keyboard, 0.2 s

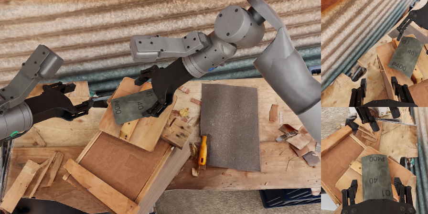R -37 612 300, -69 71 -16, -23 0 97, 72. L -173 593 295, 51 64 57, 75 0 -66, 50. Camera 912, 0 91 41, 100 0 0

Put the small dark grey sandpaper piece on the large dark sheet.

R> a8 f7 s2 q2 L> x1
